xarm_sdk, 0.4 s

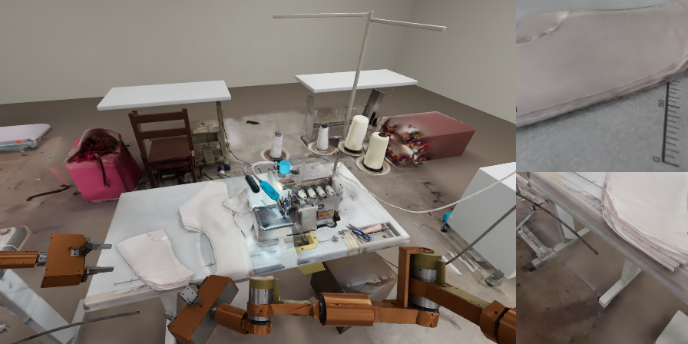R 450 208 78, 44 75 -50, 87 -50 1, 84. L 585 472 77, 41 -74 -54, -88 -48 0, 84. Base. Camera 113 0 743, 81 0 -58, 0 -100 0
right.set_servo_cartesian([450.0, 208.0, 77.9, 179.1, -59.9, 60.8])
right.set_gripper_position(847)
left.set_servo_cartesian([585.3, 471.7, 77.4, 179.7, -57.4, -60.8])
left.set_gripper_position(849)
base.move(0.0, 0.0, 0.0)

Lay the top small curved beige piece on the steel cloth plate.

right.set_servo_cartesian([450.0, 207.8, 77.9, 179.1, -59.9, 60.8])
left.set_servo_cartesian([585.2, 471.6, 77.3, 179.7, -57.3, -60.7])
base.move(18.5, 4.3, -0.8)
